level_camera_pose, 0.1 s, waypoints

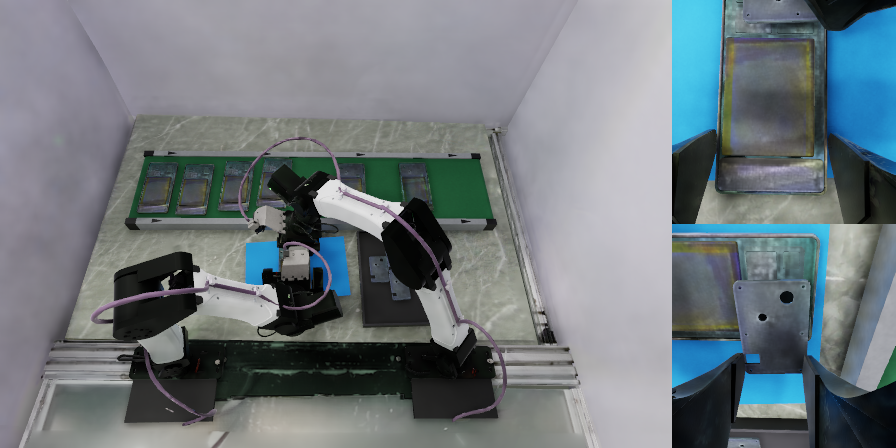R -43 914 461, -25 97 -2, -5 0 100, 44. L -71 938 359, -6 58 81, 100 2 6, 80. Camera 962, 3 87 49, 100 -3 0
R489728365475597498495500600044 L482734340494558581600502506080

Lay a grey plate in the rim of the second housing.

R488730366475597499496500600034 L482734340494558581600502506062
